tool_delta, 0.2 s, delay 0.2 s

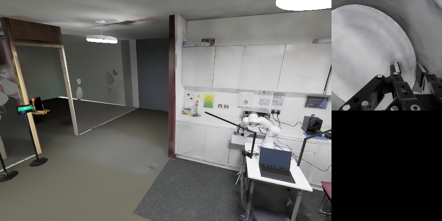R 1337 1336 2545, 24 97 10, -89 26 -38, 28. Camera 1160, 0 30 95, 100 0 0

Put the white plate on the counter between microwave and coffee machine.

R501492483511499500473
